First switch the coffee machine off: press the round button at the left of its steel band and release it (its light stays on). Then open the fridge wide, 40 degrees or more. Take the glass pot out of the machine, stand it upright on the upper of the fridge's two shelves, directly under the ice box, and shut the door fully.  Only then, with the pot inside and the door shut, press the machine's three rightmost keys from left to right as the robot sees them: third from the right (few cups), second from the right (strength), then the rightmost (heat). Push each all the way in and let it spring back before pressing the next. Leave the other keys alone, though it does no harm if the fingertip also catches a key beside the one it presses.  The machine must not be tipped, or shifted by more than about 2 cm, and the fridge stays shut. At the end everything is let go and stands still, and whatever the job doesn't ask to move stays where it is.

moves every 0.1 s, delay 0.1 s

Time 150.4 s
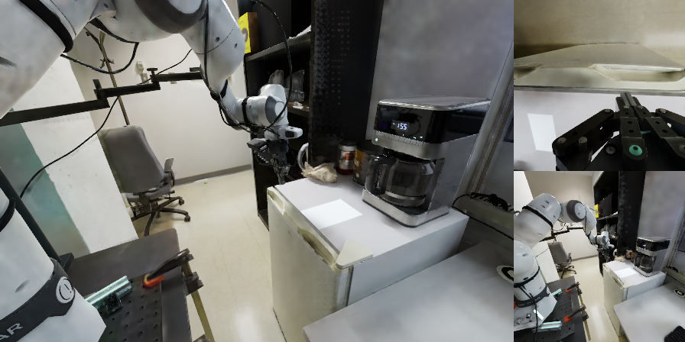C524 R517598428505599485467516593000e457471353

R483514505497499507500
R485512504498499506500
R486510504498498506500
R486510504498498505500
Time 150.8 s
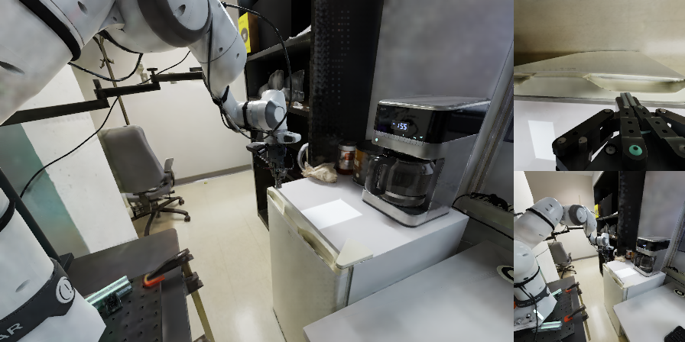C524 R514602429501598482467517593000e458475355

R486509504498499505500
R486509504498499505500
R487507503499499505500
R489504503499499504500
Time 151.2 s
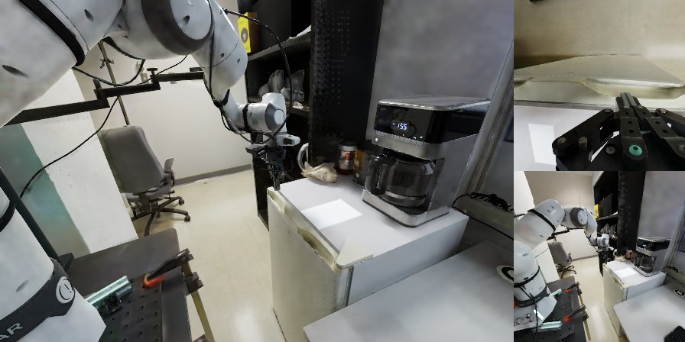C524 R512605429499598480466518592000e458478356

R490502502500499504500
R491501502500498503500
R491500501500498503500
R491501501500498503500
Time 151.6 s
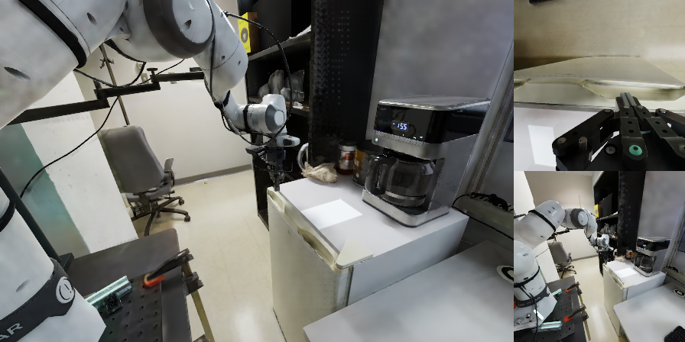C524 R512606430498598480466518592000e458479356

R492501501500499503500
R494500500
R498500500
hold
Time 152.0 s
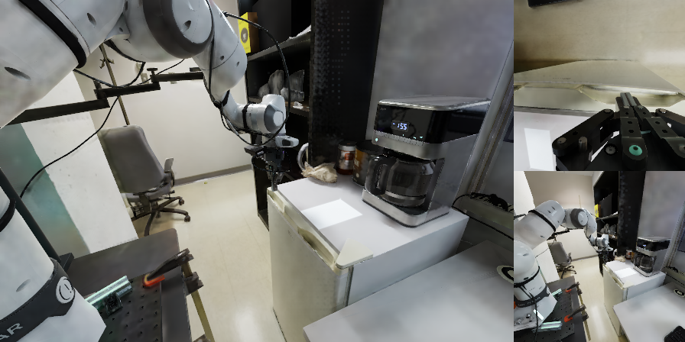C524 R510606430496598480465517592000e458479356

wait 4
R502508502
R503516504
R503524505
R502529504
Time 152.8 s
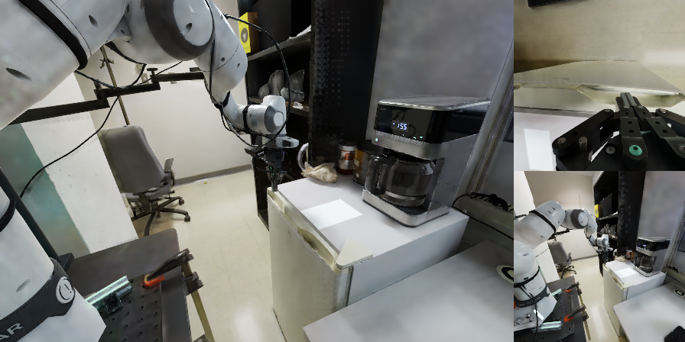C524 R510607430495598480465517592000e458480357

R502528504
R503525504
R503520505
R504516506
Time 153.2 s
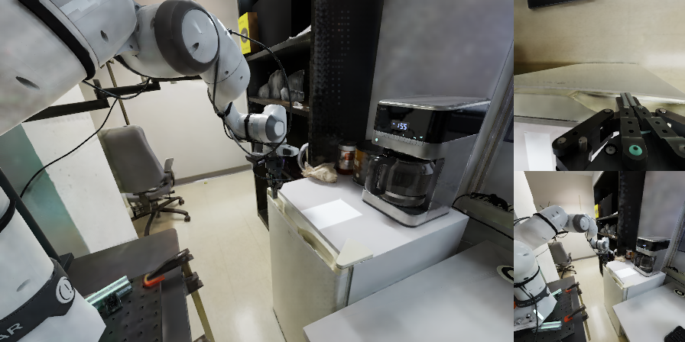C524 R510615429494597478465518592000e459486358

R504513507
R504512506
R503511506
R503510506
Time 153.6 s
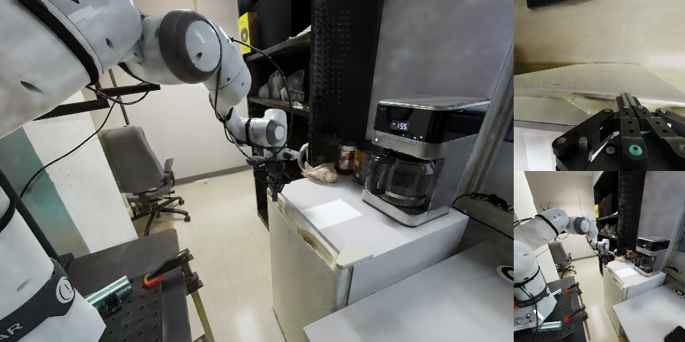C524 R510618430494597478465518592000e459488359

R503510505
R503509505
R503510505
R503511505
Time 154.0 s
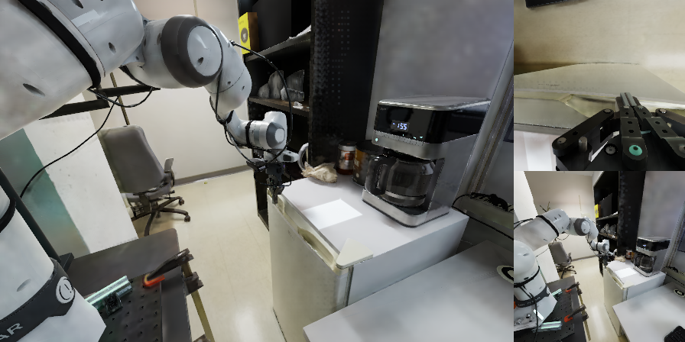C524 R510620430494597478465518592000e460490359

R503511505
R503513505
R503515505
R503518504
R503518504
R503518504
R503518504
R503518504
R503518504
R502518504
R502518504
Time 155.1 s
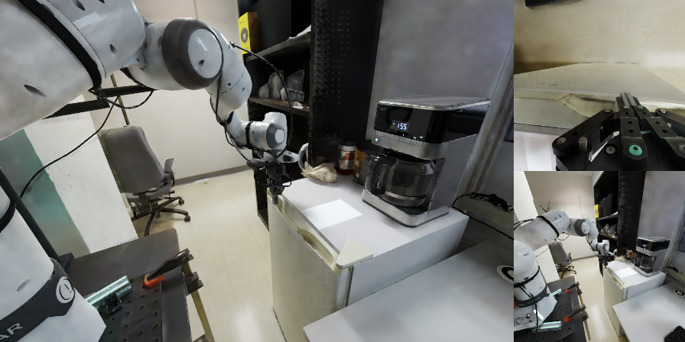C524 R510621430495597478465518592000e459491359

R502518504
R499517502
R495517501
R492517500
R489517498
R486517497
R483517496
R480517494501501499500
R479517494
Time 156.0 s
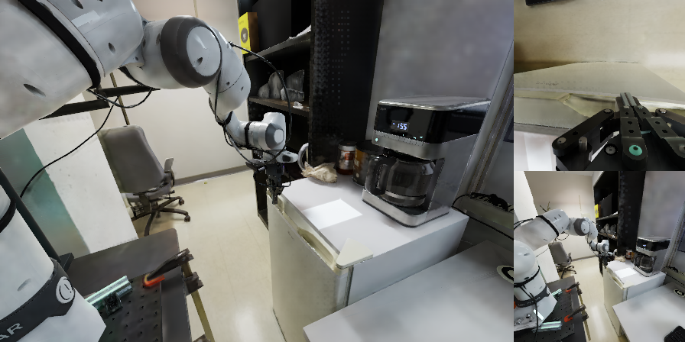C524 R509621430495597478464519591000e459490360

R478517493
R477517493
R476517492
R475517491
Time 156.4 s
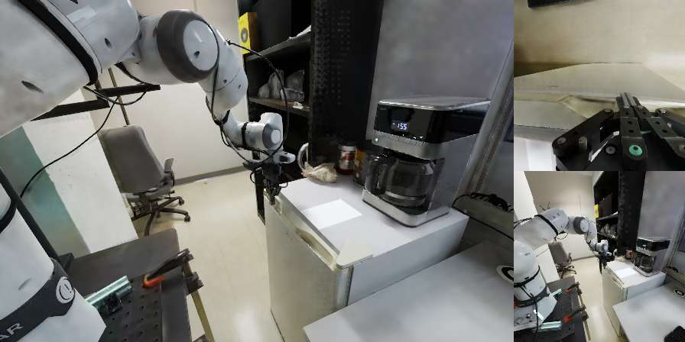C524 R506621429495597477464520591000e458488360

R472517489
R470517488501502500500
R466517485
R462517482
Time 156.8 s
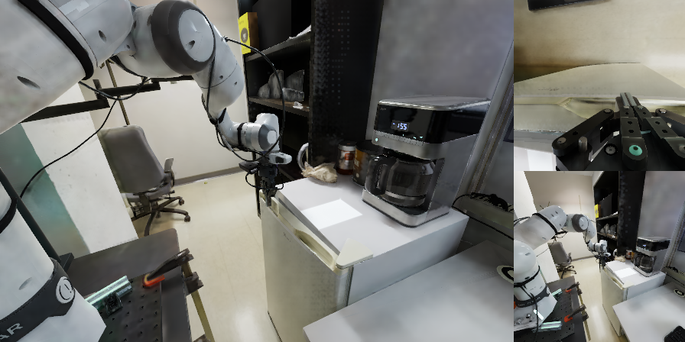C524 R502621427495597477464520591000e456484359

R457516478
R453516474501502500500
R449515469
R446515465500502500500
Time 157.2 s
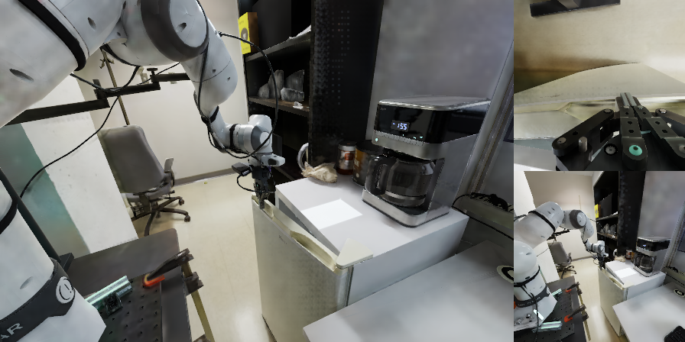C524 R495621422495597476464520591000e454479359

R455514471
R455514468
R455513466500501500500
R458513467
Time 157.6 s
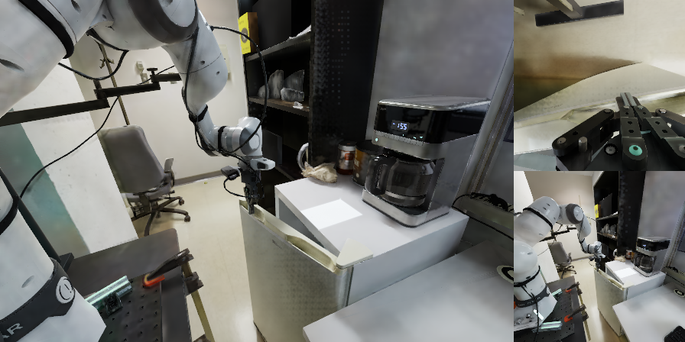C524 R485621415494597475464522591000e451472357

R456512462
R456512459
R459511461501501500500
R459511457500501500500
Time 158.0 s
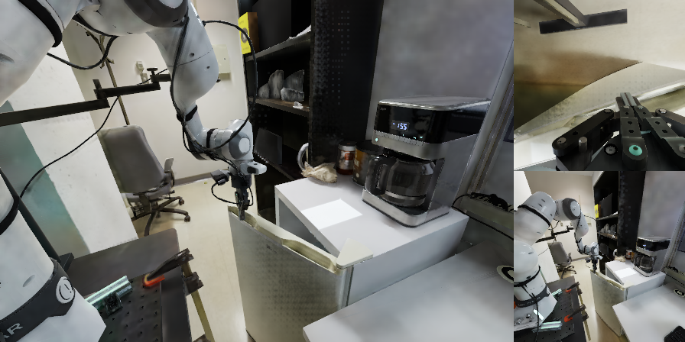C524 R477621406493596474464522591000e448466355

R459511455
R463511458
R464510455500501499500
R464510452
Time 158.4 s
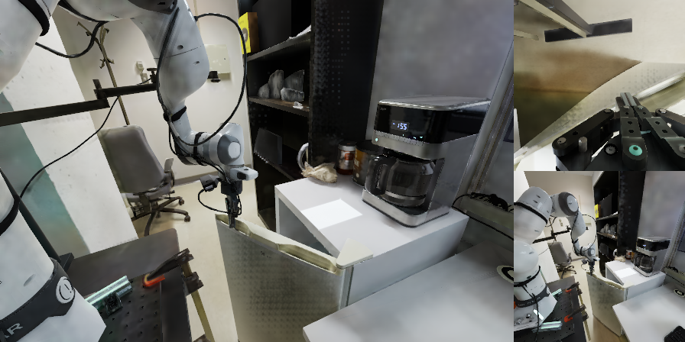C524 R469621396492596473465523591000e445461353

R469510458
R470509456500500499500
R472509457
R476509464
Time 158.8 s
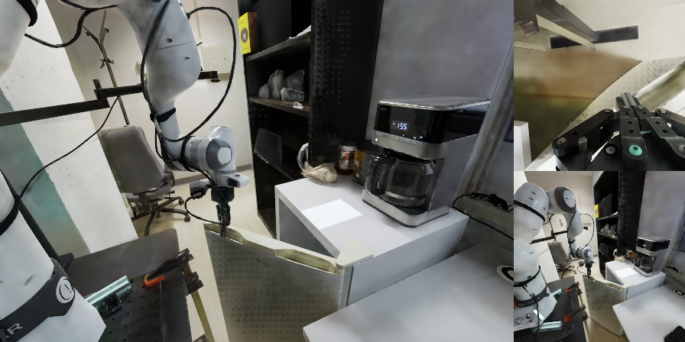C524 R463621385492596472465524591000e443457351

R478509467500500499500
R480509470
R482508474
R483508476
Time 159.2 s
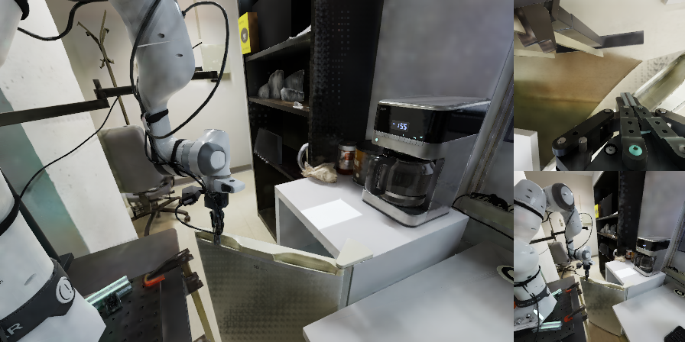C524 R459621377492595470465525590000e442455349

R485507479
R485507481
R486506483501500499500
R487506487
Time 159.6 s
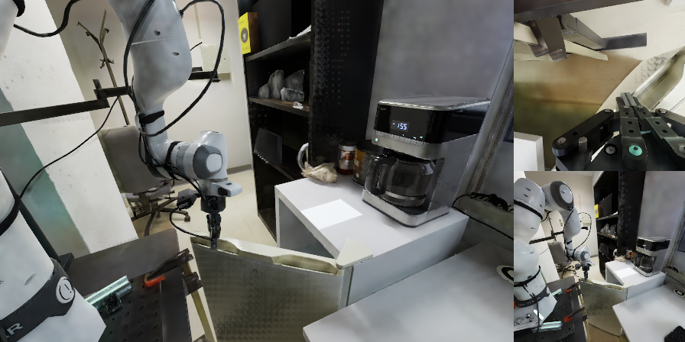C524 R458621373492595470465525590000e442454348

R488506487
R488505487
R488505487
R488505488
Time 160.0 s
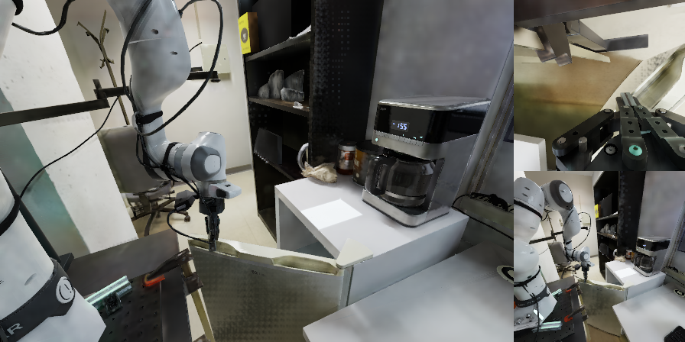C524 R457621371492595470465526590000e442453348

R489505490
R489505491
R489505491
R489505491
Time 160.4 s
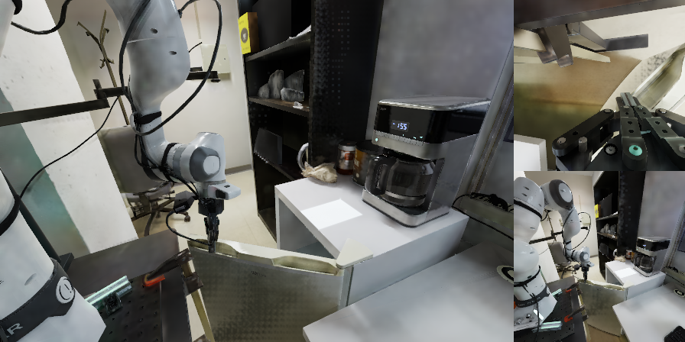C524 R457621370492595470465525590000e442453347

R489505491
R489505491
R489505491
R489497491
R489489491
R490473492
R492458494
R503442499
R513430502
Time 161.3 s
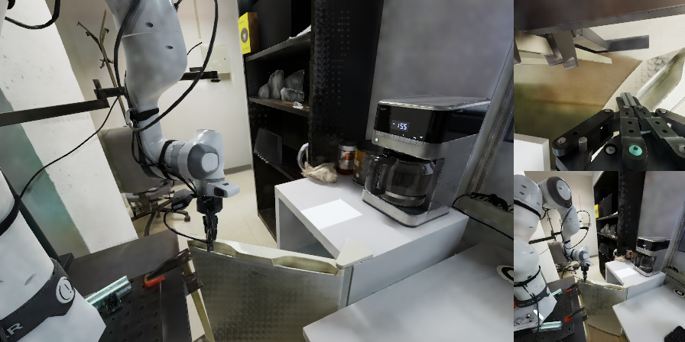C524 R457617369492595470465526590000e440450344

R527429505502500498500
R538433506503501497500
R542448506504501496514
R544461506505501494508
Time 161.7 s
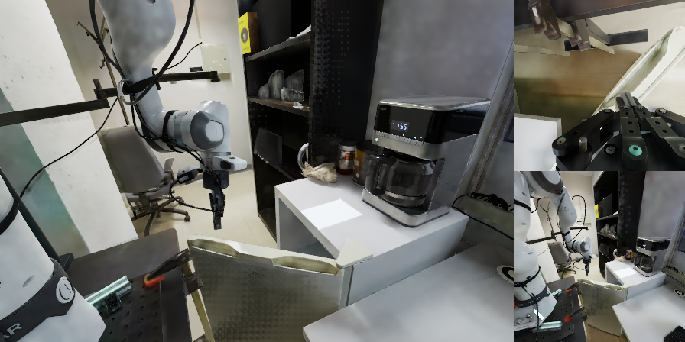C524 R466599373494596471467525591001e437440334

R542472506504500494506
R542479506504499493504
R543481507504499492506
R544482508504499491500
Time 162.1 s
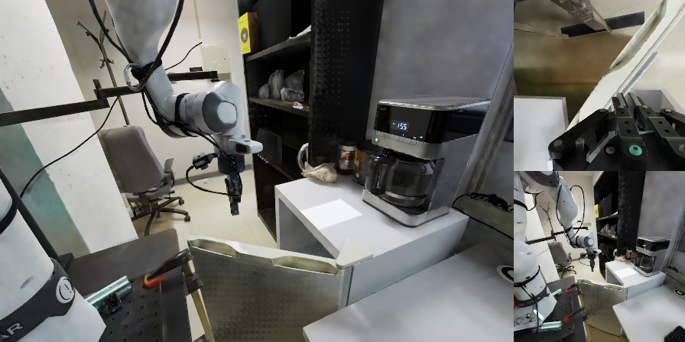C524 R479591376499597476471522593013e436437328

R545482509505500491504
R546482511506500491505
R546483512506500490500
R547484513506500490505
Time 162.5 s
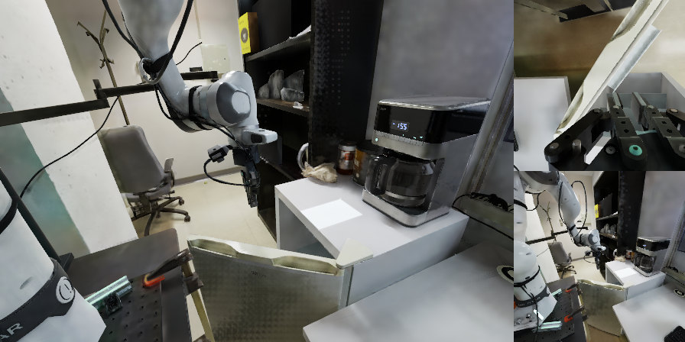C524 R493586379506598480473521594020e438437327

R546485513506500490505
R546487514506501490505
R547489515506501490507
R547490515506501490506
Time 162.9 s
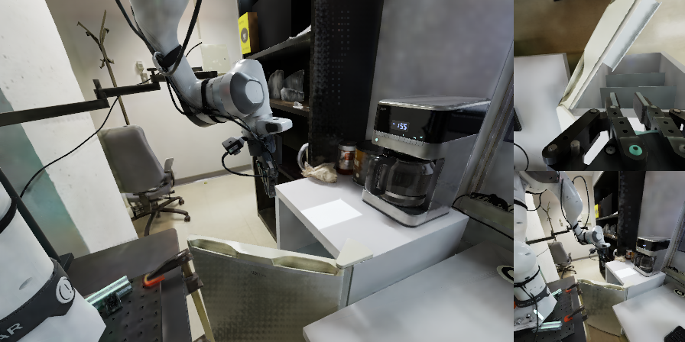C524 R506580382514598485475518595025e439438327

R548491516506501490505
R548490516506501490506
R548490517506501490506
R548490517506502490500
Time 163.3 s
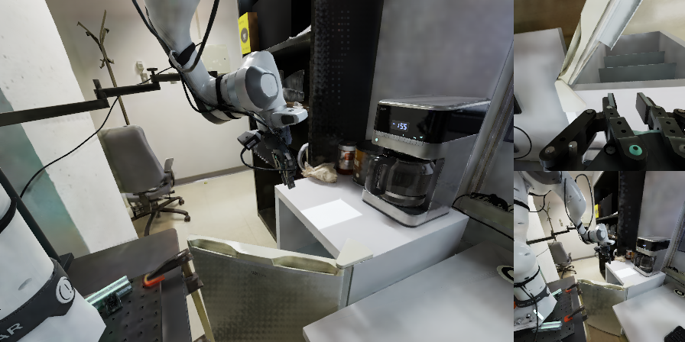C524 R520576386521597489478515596034e442439328

R548490517507502490505
R548490517507501490505
R548490517506501490505
R548490517506501490506
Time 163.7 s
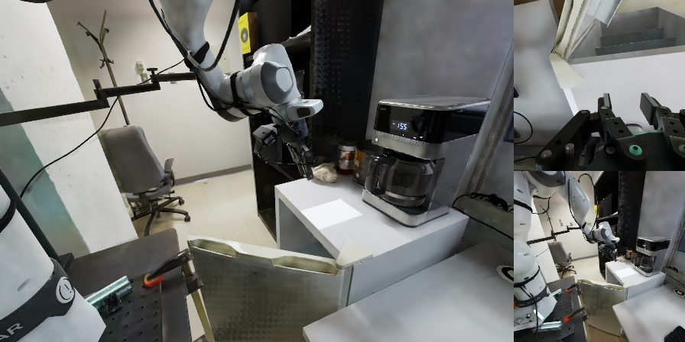C524 R534571389529595494481512597042e445441330

R548490518506501490506
R548490518506501490506
R548490518506501490506
R549490518507501490506
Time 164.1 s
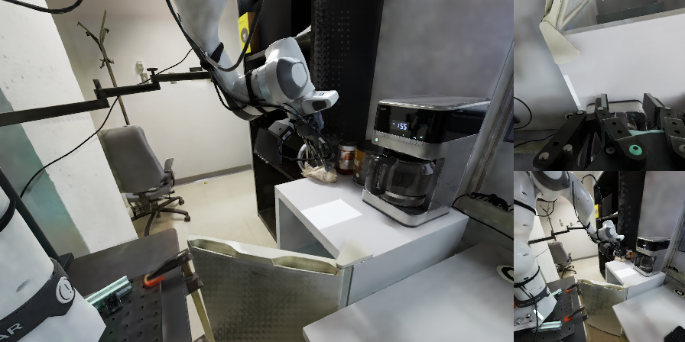C524 R548567393537593498483509598048e448444332

R548491518507501490506
R535495514505501493500
R532496513505501493500
R528496514505500494500
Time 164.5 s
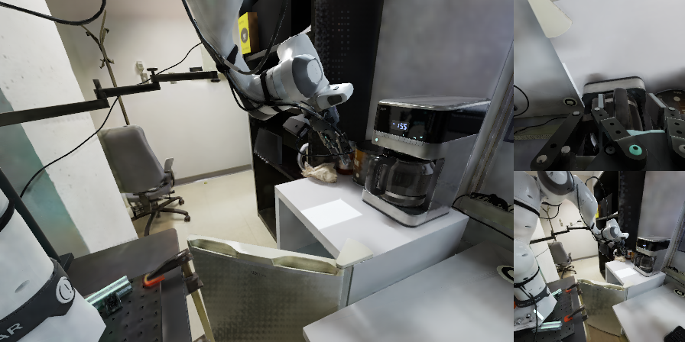C524 R560563396544590502485505599054e452448334

R527496513505500494500
R525496512504500494500
R521497510504500495500
R517498510504500496506
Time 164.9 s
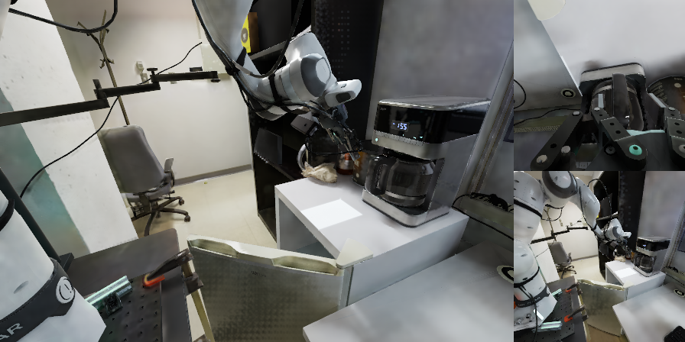C524 R568561399548588503486504599054e454451336

R514499509504500496506
R512500508504500497505
R511500508503500497500
R511500507503500497500
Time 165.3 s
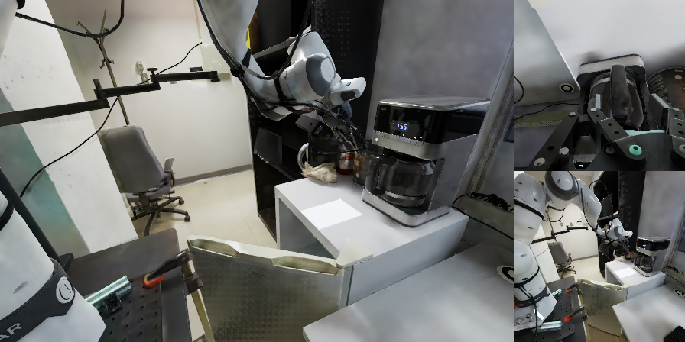C524 R571560400550587504486503599060e456452337

R510500508503500497500
R508501506503500497500
R505502505503500498500
R503502505503500498500
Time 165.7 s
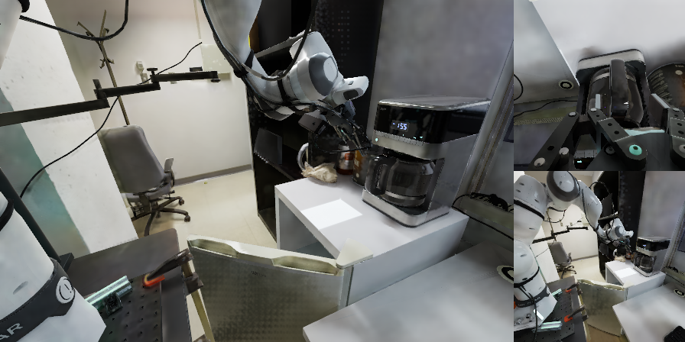C524 R574559401551586505487503599060e456453337

R502502505503500498500
R501502504503500499500
R501502504503500499500
R501503503
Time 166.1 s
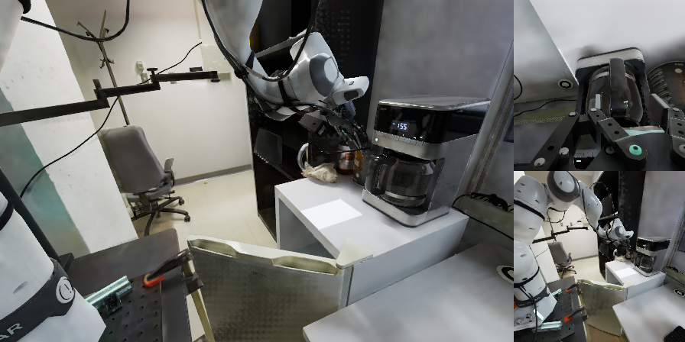C524 R574559401551586505487502599060e457454337

R500502502
R499502502
R498500501
R498499500
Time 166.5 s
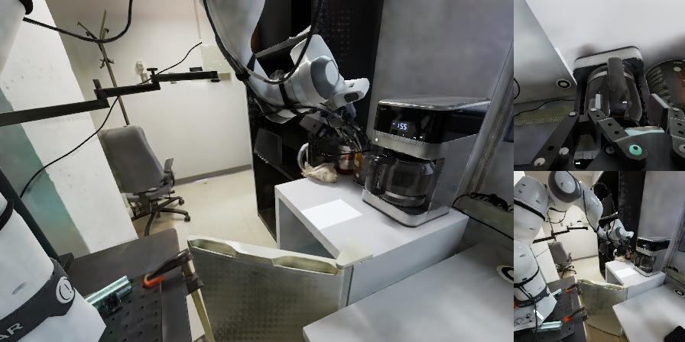C524 R575560402552585507487500599060e457454337

hold
hold
hold
hold
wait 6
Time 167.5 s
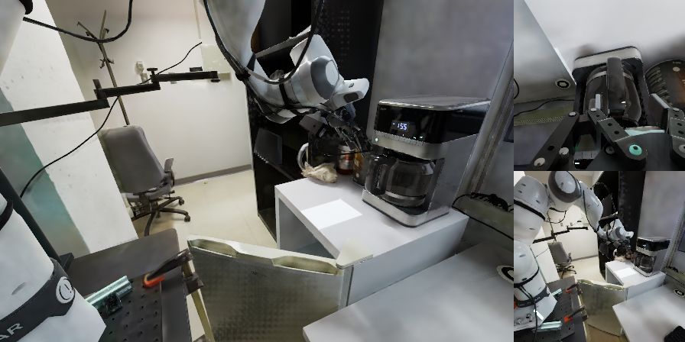C524 R575560402552585507487500599060e458454337

hold
R498501499
R498501499
R498501499
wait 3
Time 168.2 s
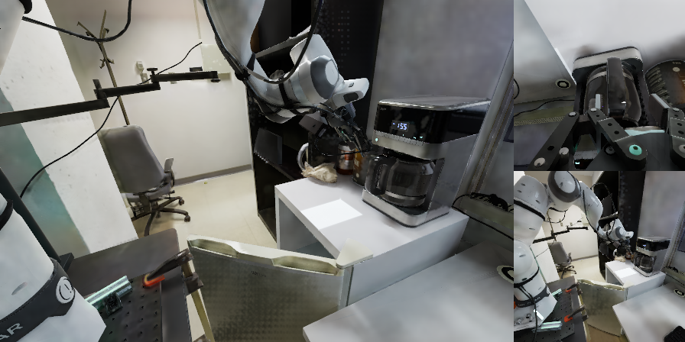C524 R574560402552585507487500599060e458454337

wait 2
R506503501
R512505501
R522510503499500501500
R532514505499500502500
R539519507499500502494
R540521510500500502494
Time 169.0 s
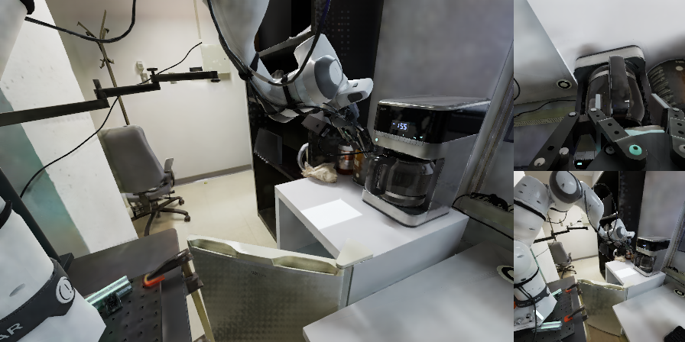C524 R578560401551586507487500599060e460456336

R534520510
R529519511
R525517511
R522516511
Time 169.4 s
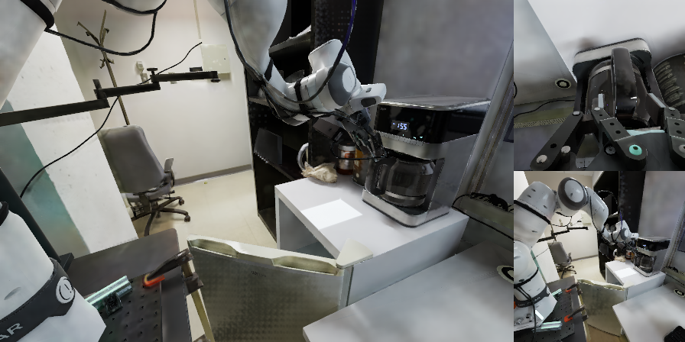C524 R585564401550586506488500599054e465462337

R518513509
R516513508499499502495
R515513507499499502495
R516513507
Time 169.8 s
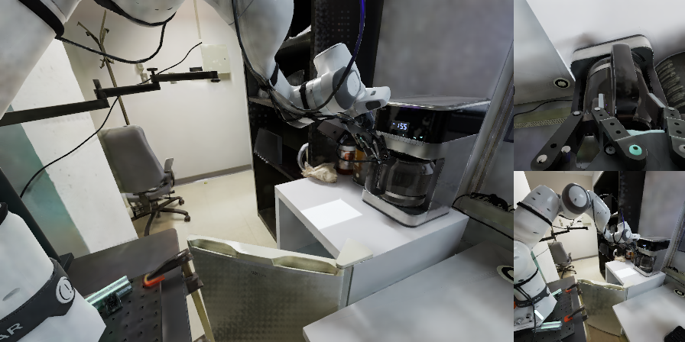C524 R588566402550586506488500599051e468465338

R514512507
R514512507
R513513507
R511511507
